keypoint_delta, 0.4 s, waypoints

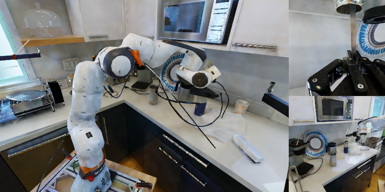R 421 328 867, 48 30 83, -86 -1 50, 10. Camera 626, 0 47 88, 100 0 0

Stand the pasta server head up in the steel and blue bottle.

R512524519491529490509530481
